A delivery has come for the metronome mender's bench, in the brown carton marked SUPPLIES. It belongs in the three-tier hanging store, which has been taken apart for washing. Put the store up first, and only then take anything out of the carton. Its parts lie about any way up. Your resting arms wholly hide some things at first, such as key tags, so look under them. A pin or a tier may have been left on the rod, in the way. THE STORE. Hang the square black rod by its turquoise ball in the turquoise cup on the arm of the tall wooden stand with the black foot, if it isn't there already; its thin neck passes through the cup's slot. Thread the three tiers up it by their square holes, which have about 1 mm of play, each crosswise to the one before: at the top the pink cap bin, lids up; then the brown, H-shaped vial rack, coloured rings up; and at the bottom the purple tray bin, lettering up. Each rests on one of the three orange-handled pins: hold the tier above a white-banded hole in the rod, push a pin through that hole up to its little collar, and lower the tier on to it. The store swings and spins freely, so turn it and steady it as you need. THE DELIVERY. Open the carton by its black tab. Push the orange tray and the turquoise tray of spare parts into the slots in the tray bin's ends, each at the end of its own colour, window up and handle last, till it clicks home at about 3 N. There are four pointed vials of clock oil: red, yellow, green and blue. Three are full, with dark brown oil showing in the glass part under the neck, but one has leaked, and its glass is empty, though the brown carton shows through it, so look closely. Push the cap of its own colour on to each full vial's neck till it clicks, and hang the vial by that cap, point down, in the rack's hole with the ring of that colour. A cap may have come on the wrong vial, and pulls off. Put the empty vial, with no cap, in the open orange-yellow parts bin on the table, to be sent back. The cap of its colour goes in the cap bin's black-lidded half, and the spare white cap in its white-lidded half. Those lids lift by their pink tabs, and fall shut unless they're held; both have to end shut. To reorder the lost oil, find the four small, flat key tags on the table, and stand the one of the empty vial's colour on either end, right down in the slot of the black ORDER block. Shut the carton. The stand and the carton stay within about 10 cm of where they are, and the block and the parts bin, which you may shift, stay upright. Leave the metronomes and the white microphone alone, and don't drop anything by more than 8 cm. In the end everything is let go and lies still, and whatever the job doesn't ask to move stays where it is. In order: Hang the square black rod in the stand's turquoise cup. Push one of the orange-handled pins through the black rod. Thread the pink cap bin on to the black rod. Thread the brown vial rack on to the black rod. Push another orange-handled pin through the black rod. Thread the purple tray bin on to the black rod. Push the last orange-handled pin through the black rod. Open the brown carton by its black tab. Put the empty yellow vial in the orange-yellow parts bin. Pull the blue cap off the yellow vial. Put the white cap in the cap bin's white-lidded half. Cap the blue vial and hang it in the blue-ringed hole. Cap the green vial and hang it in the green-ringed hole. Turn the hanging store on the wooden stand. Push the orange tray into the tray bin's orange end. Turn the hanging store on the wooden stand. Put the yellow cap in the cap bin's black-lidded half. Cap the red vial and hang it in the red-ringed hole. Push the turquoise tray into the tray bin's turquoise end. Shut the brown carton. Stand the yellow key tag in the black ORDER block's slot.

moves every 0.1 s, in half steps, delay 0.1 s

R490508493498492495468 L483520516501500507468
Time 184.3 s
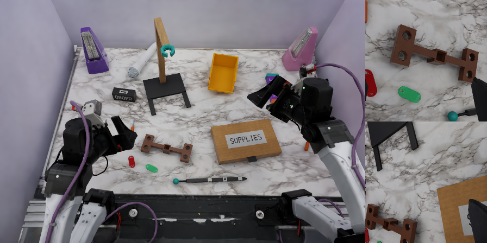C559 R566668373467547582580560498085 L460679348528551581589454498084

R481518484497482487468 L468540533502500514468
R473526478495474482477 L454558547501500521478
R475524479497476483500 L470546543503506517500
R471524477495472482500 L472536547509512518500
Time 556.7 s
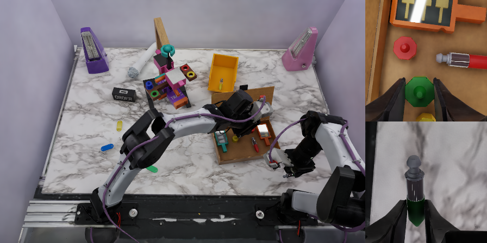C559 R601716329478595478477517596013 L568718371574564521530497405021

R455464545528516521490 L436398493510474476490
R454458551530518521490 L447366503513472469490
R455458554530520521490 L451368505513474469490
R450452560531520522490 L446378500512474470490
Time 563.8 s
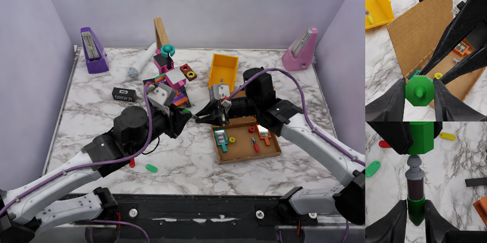C559 R515667355404527500493475597013 L509654354569512571572478434021

L504500500
L504500500
L504500500
hold
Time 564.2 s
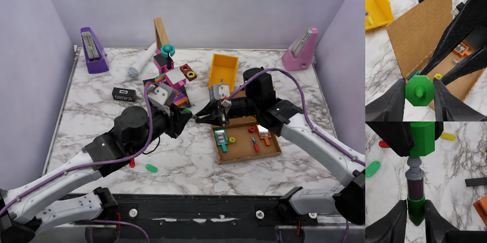C559 R515667355404527500493475597013 L509654354570512571571478434021

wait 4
L501500498
L502500496
L502500496
L502502496
L502502496
hold
hold
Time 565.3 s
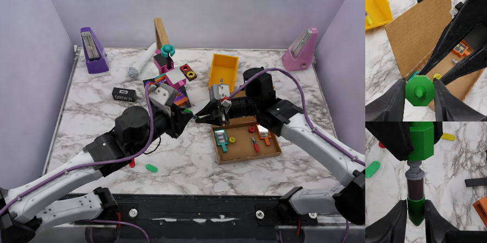C559 R515667355404527500493475597013 L510654354570512570571478433021

hold
hold
hold
hold
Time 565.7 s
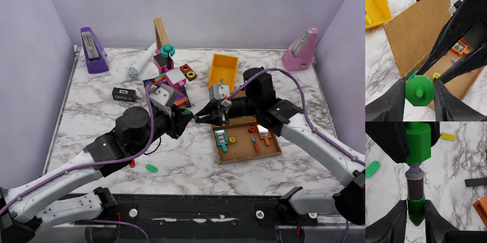C559 R515667355404527500493475597013 L510655354570512570571478433021

hold
L499502502
L501504503
L504506504499498502490
L506506505
L508508506498498504490
L507510508
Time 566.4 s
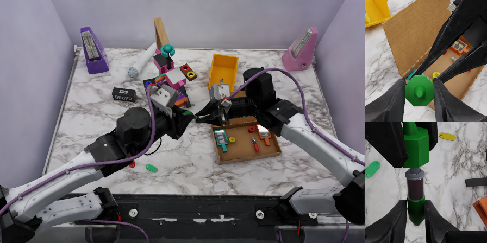C559 R515667355404527500493475597013 L511656354570513570571478433021

L506508505
L505504503
L504504502
L504504502
